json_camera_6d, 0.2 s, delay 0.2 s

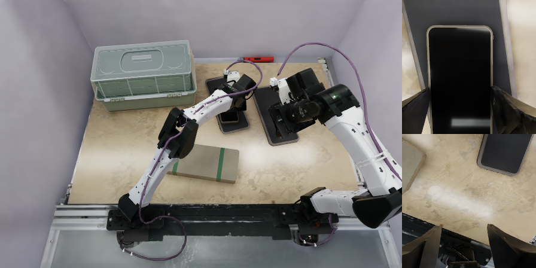R 267 -15 812, -16 11 98, 89 -41 19, 59. L 117 -117 1114, -6 -17 98, 100 -9 4, 76. Camera 966, -3 -48 -88
{"right": {"position": [0.267, -0.015, 0.812], "rotation": [-0.419, -0.907, 0.036, 0.895, -0.406, 0.187], "gripper": 0.059}, "left": {"position": [0.117, -0.117, 1.114], "rotation": [-0.077, -0.982, -0.173, 0.995, -0.086, 0.044], "gripper": 0.076}}

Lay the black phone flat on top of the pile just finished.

{"right": {"position": [0.266, -0.017, 0.811], "rotation": [-0.414, -0.910, 0.033, 0.896, -0.402, 0.188], "gripper": 0.060}, "left": {"position": [0.118, -0.132, 1.104], "rotation": [-0.110, -0.965, -0.237, 0.991, -0.123, 0.043], "gripper": 0.035}}
